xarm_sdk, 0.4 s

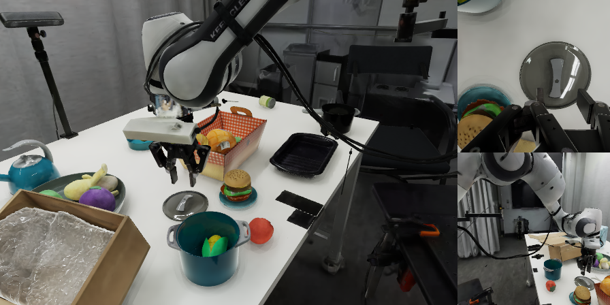R 665 -145 78, -1 0 -100, 99 -15 -1, 43. Camera 482 397 459, 12 -87 -48, -99 -13 -2
arm.set_servo_cartesian([664.6, -145.3, 77.6, -179.3, 0.1, 81.6])
arm.set_gripper_position(413)

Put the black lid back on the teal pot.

arm.set_servo_cartesian([666.6, -145.2, 53.3, -179.6, 0.4, 81.1])
arm.set_gripper_position(409)
